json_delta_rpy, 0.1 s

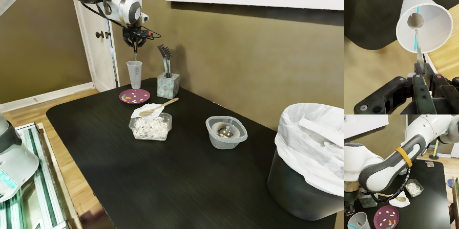R 685 480 252, 20 36 -91, -86 51 2, 10. Camera 137 -496 519, 56 61 -56, 76 -65 5

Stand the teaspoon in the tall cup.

{"arm": {"position": {"x": -0.5, "y": 0.0, "z": -7.2}, "rotation": {"roll": 0.0, "pitch": -0.2, "yaw": 0.3}, "grip": 0.00}}
